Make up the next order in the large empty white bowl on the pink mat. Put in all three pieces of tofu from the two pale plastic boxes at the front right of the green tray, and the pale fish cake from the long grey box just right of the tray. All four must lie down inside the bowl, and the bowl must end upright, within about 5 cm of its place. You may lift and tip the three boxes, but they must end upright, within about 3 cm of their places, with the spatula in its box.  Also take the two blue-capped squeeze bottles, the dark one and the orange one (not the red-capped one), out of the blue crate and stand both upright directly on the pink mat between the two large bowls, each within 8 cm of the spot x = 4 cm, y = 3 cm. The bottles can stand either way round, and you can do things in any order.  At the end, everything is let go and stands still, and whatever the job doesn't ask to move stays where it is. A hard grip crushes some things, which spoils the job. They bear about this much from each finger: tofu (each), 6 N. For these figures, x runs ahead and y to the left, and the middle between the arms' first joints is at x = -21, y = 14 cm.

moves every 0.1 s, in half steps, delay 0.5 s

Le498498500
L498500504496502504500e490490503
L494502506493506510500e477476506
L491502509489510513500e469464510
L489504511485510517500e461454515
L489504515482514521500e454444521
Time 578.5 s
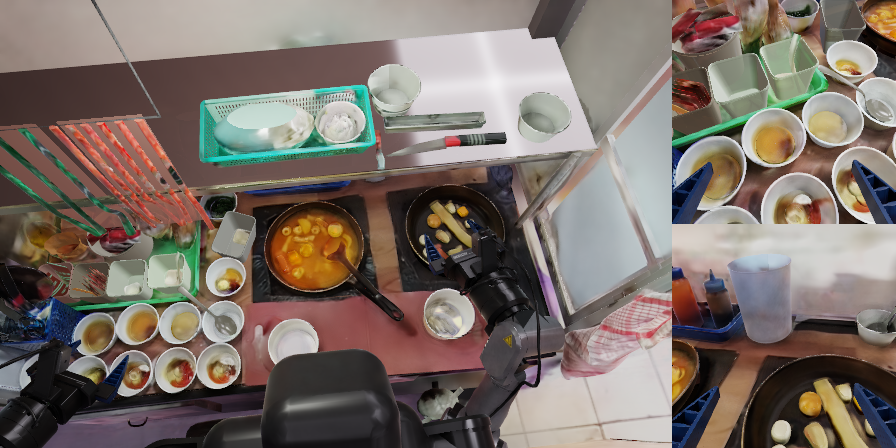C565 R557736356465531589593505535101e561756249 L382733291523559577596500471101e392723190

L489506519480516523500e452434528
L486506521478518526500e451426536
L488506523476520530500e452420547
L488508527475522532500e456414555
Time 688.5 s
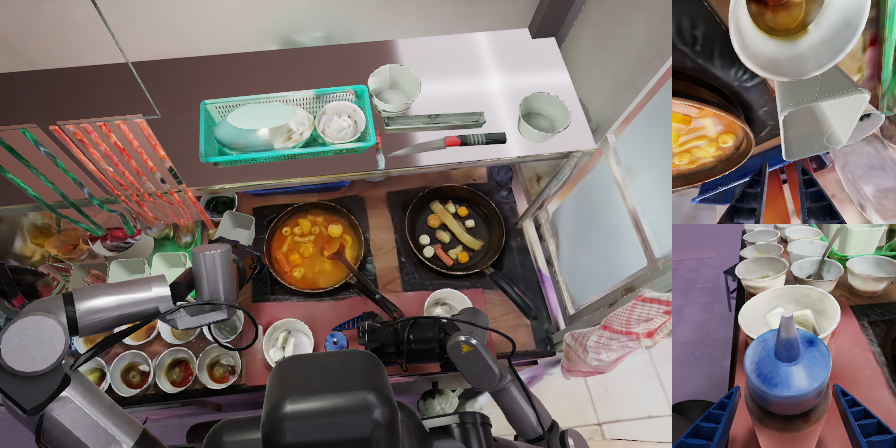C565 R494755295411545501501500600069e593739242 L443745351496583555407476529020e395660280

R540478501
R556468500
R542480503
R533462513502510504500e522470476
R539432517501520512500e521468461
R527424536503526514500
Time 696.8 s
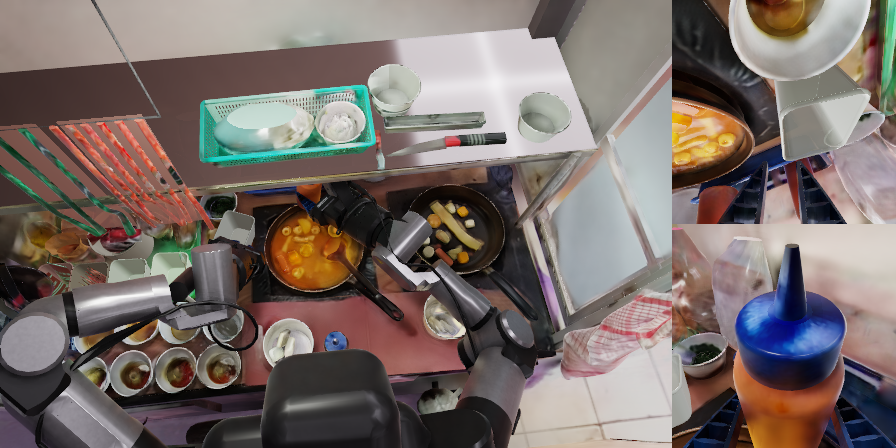C565 R479738384429528564567500574057e573729292 L443745351496583555407476529020e395660280

R506492478
R505492482
R505492486
R505492488504498502490
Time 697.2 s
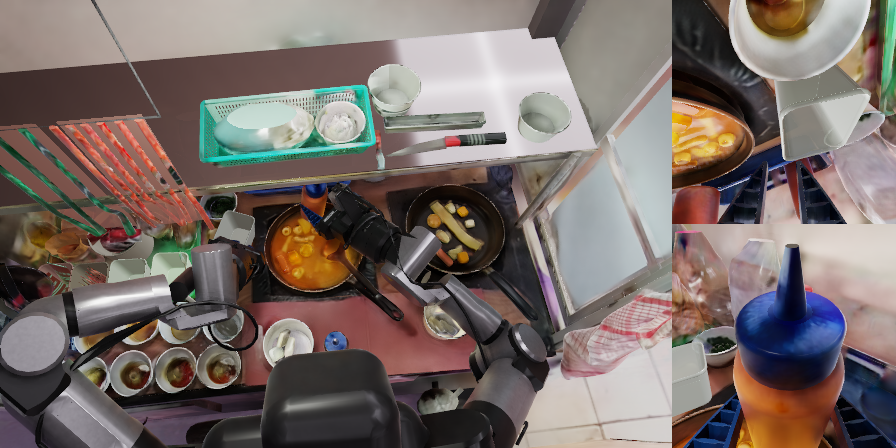C565 R481738376428527564566500575057e578731286 L443745351496583555407476529020e395660280

R503492488
R503494488
R503492490
R502494496
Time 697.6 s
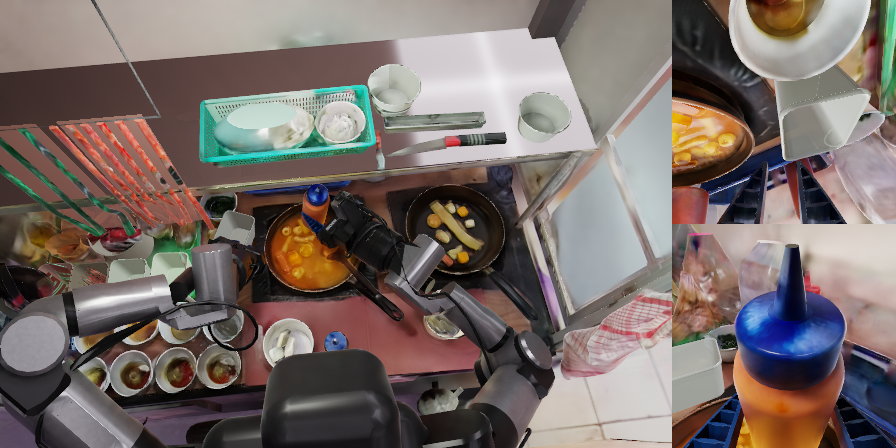C565 R482737372427526563565501576057e580732283 L443745351496583555407476529020e395660280

R502494500
R500496500
R500494500
R500494500
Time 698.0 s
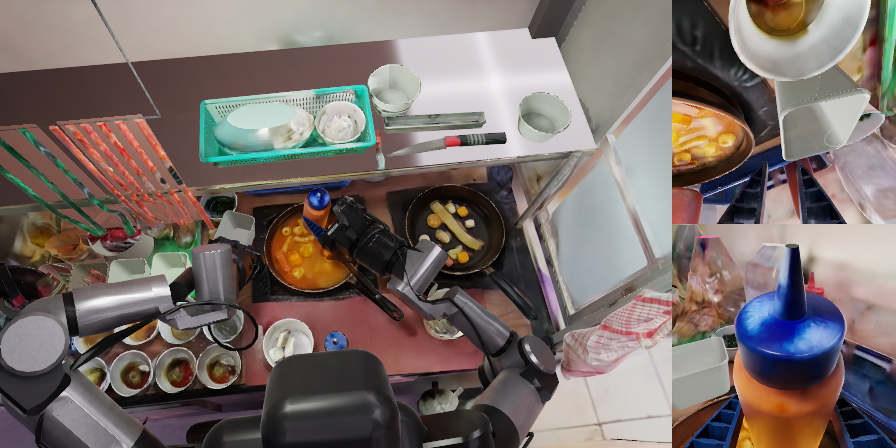C565 R483737369426525563565500576057e582733281 L443745351496583555407476529020e395660280

R500494502
hold
hold
R502498498e500502498
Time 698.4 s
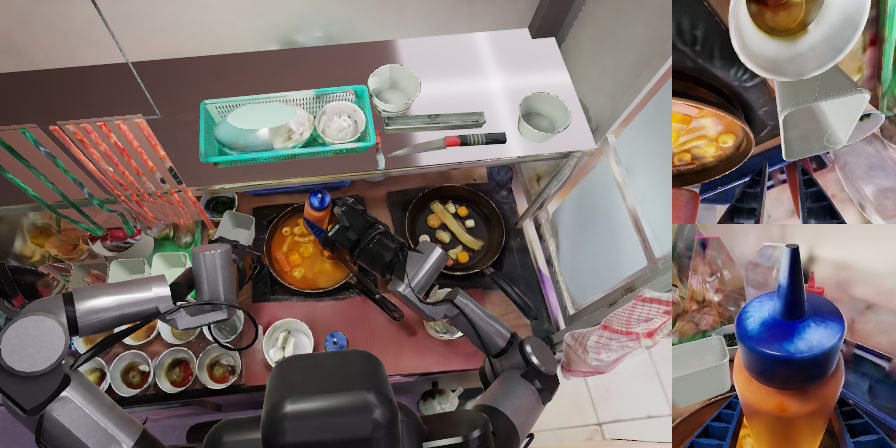C565 R483737369426525563565500576057e582733281 L443745351496583555407476529020e395660280

R510498495496500500490e501506492
R519498485490498499490e501512484
R528496478488496501490e504516476
R535492467488494501490e506518468
R540492453490490501490e507522462
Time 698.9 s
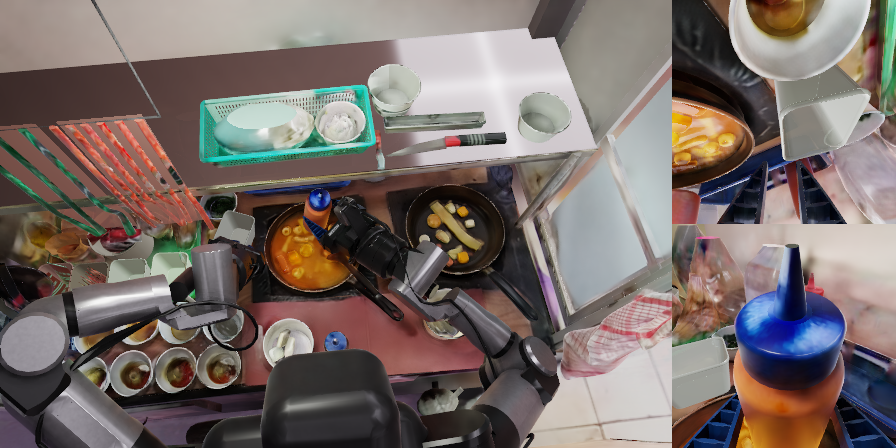C565 R483736369426525563565500576057e582733281 L443745351496583555407476529020e395660280

R541484439492484501490e507522458
R544482427494480502490e505522456
R542474419500476502490e505520454
R543474413504474502490e506518452
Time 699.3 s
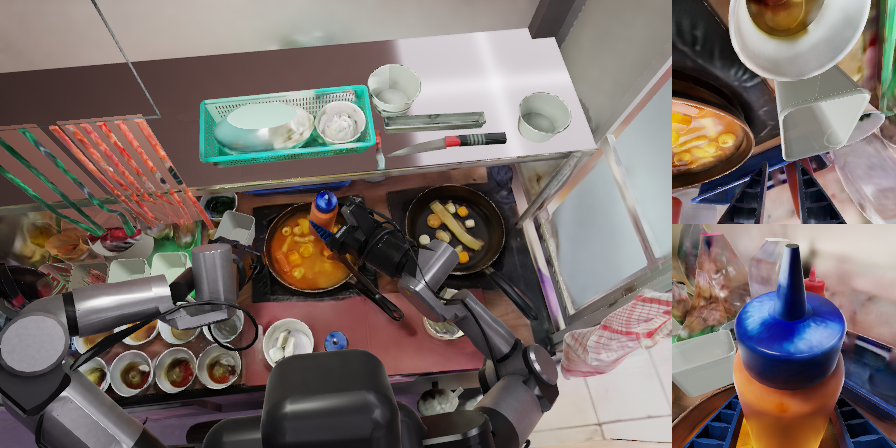C565 R488735365425529559563505578057e583735277 L443745351496583555407476529020e395660280

R541474413506476500490e505516454
R538476417508478501490e503514458
R532478426512480501490e503510464
R524486446510484501490e502508472
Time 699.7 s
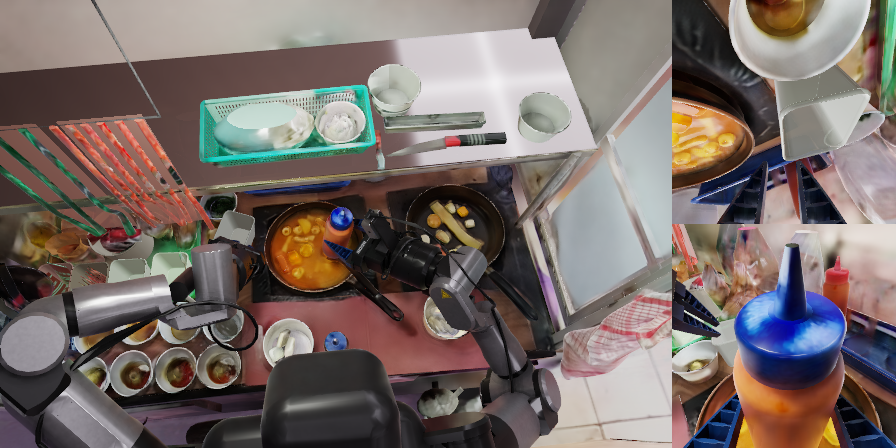C565 R496732351417532546551508586057e584739269 L443745351496583555407476529020e395660280

R515494467504490500490e501504484
R505498486e500502494
R500500494
hold
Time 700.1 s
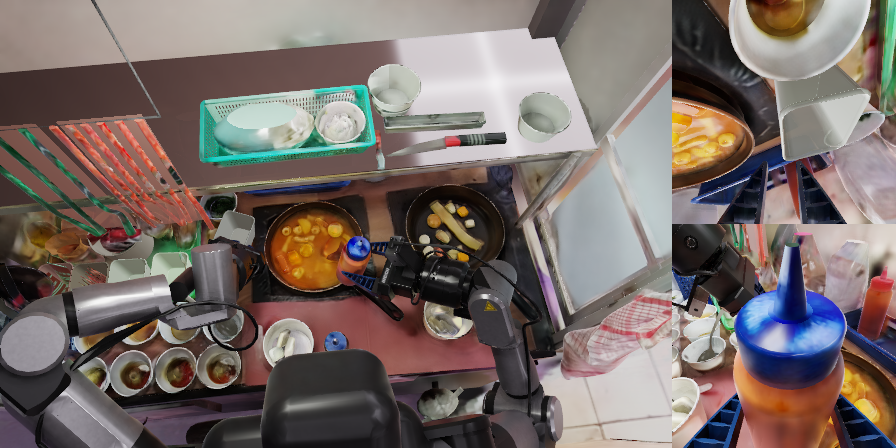C565 R503726333410529532534503594057e585742261 L443745351496583555407476529020e395660280

hold
hold
hold
hold
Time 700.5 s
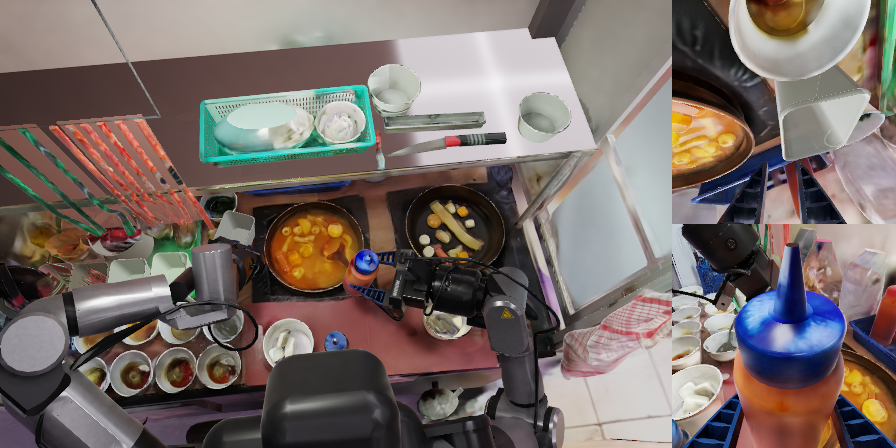C565 R506724327408528528529500596057e585743257 L443745351496583555407476529020e395660280

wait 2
R503502490
R506504480500500498490
R515508459498498496490e537478457
R521512441498498494490e547470437
R517514463499500492490
R515518463498500494490
R518522447498498494490
R518526443496498494490e521478431
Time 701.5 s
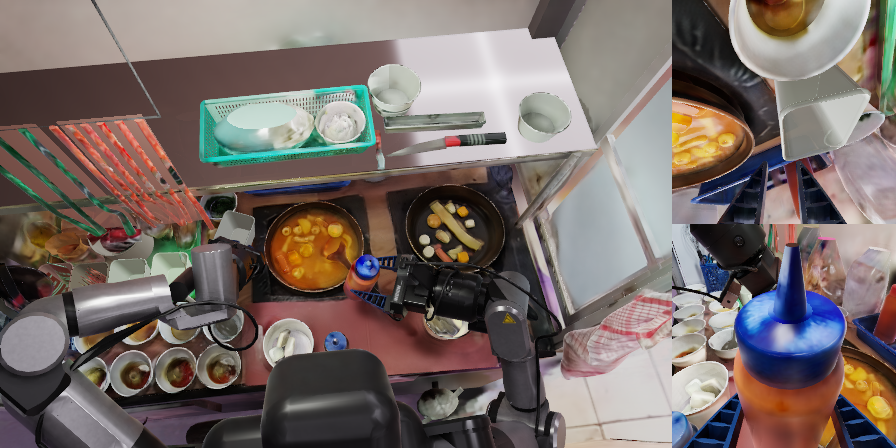C565 R506725323408528527528500596057e586743254 L443745351496583555407476529020e395660280

R516532449498498496490e520472427
R516546447496498494490
R514542451496498494490
R509546457496498494490
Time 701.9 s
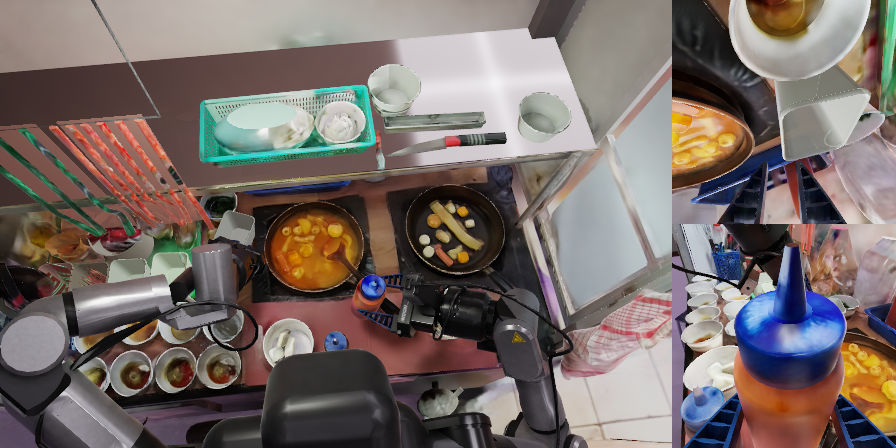C565 R510727314409532525526499597057e592739244 L443745351496583555407476529020e395660280

R505552462496498494490e500478442
R503550466496498496490e506472448
R502532476
R499528486
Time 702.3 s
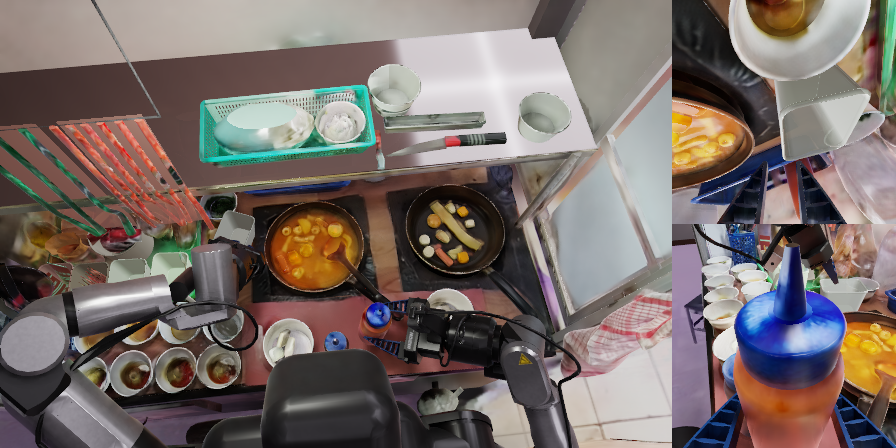C565 R513734302409536522524499597057e594736230 L443745351496583555407476529020e395660280

R499530492
R499530492e501490486
R498524494498500498490e507486490
R498522494
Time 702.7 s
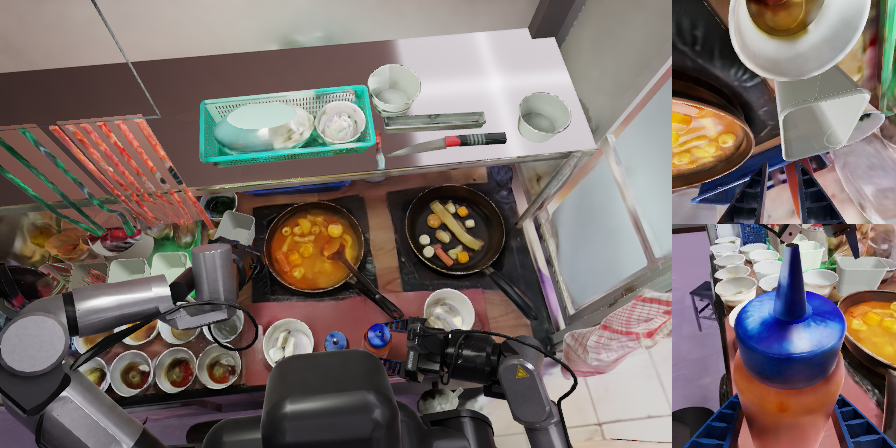C565 R514743295410540520522500598057e593733220 L443745351496583555407476529020e395660280

R498516496
R498514496
R498514496
R500514498
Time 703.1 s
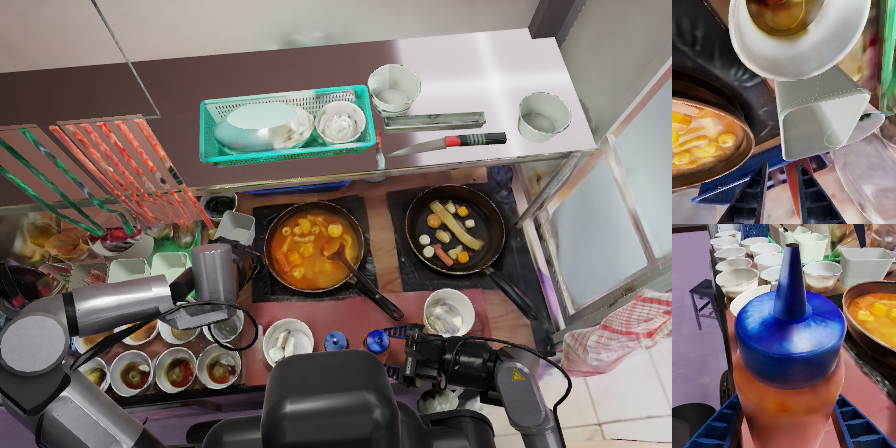C565 R513749294411540521522500597057e591732217 L443745351496583555407476529020e395660280

R500514498e504494496
R500508498e506492498
R500504496
hold
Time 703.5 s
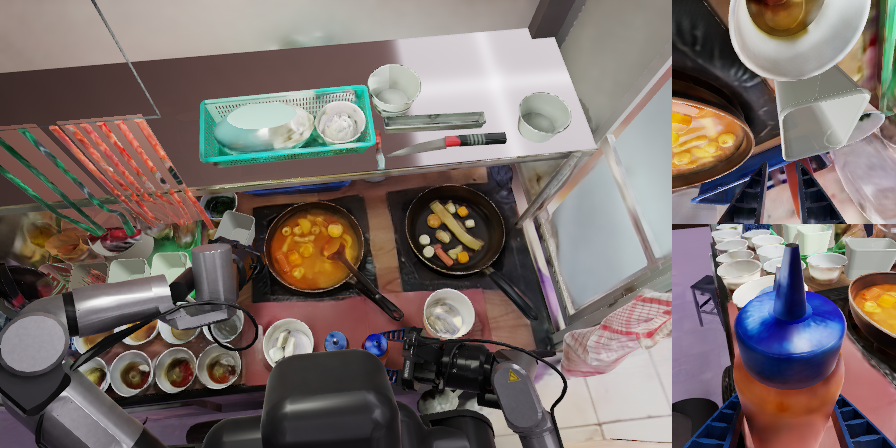C565 R513752292411541520522500598057e591732215 L443745351496583555407476529020e395660280

hold
R500502500500500500518
R500502500500500500518
R500502500500500500513
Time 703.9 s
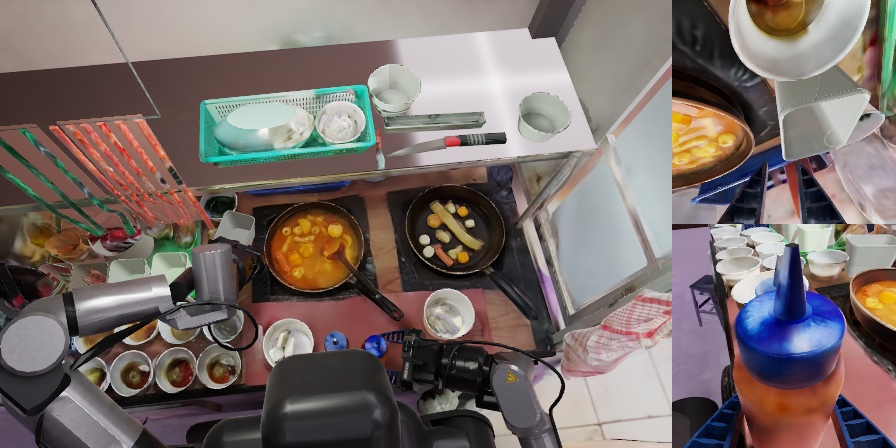C565 R513754292411540520522500597057e591731215 L443745351496583555407476529020e395660280

hold
hold
hold
hold
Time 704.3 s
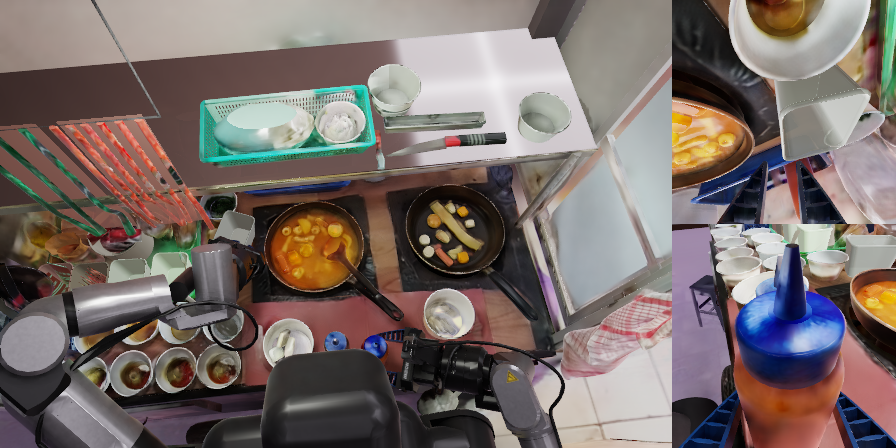C565 R513754292411540520522500598066e591731214 L443745351496583555407476529020e395660280

R506496498
R512492497
R527482494
R537474493
R549468492
R555464490e525454486
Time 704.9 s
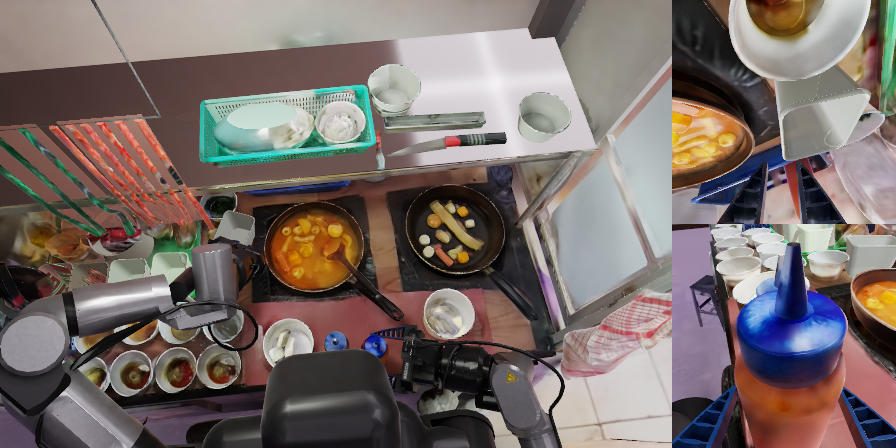C565 R513754292411540520522500598074e591731214 L443745351496583555407476529020e395660280

R534480497e521464492
R512498499
hold
hold
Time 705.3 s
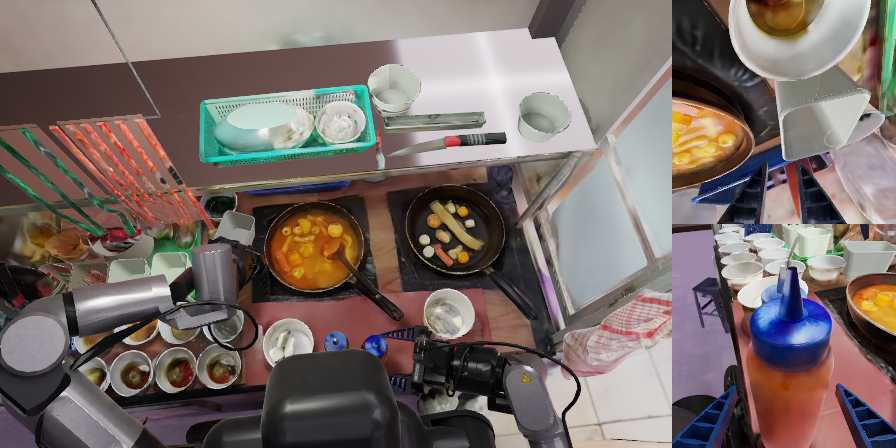C565 R518749291410540520522500598074e593728212 L443745351496583555407476529020e395660280

hold
hold
hold
hold
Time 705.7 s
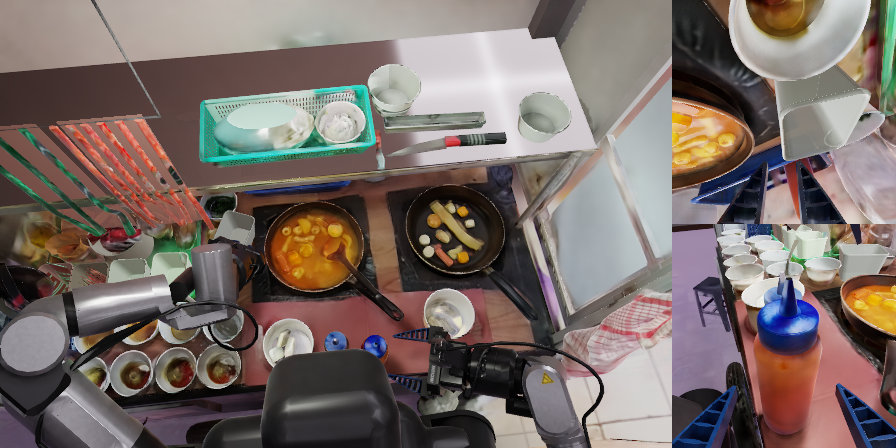C565 R524745290411540520522500598074e595723211 L443745351496583555407476529020e395660280

hold
hold
hold
hold
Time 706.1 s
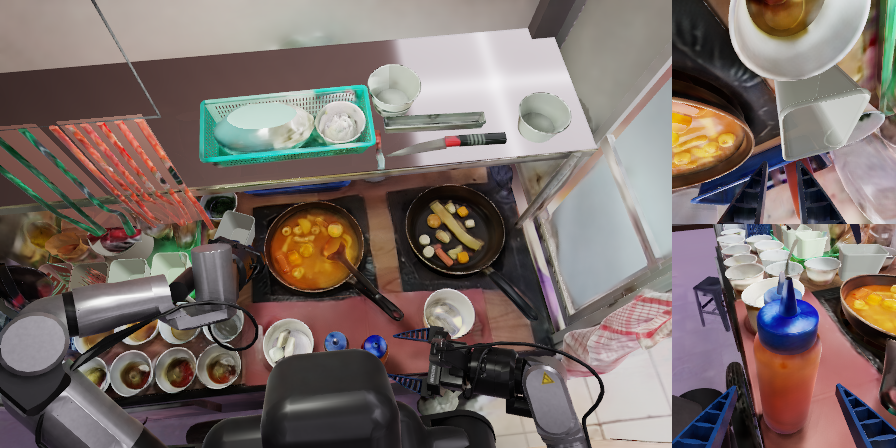C565 R524745290411540520522500598074e595723211 L443745351496583555407476529020e395660280

hold
hold
hold
hold
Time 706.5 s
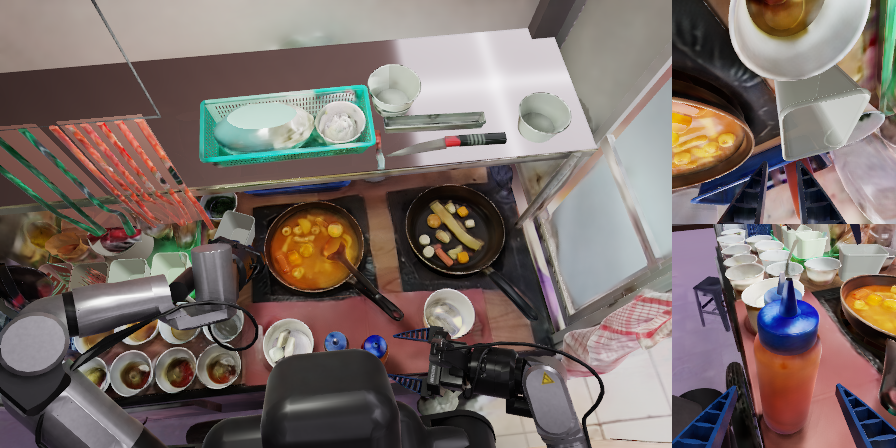C565 R524745290411540520522500598074e595723211 L443745351496583555407476529020e395660280

done
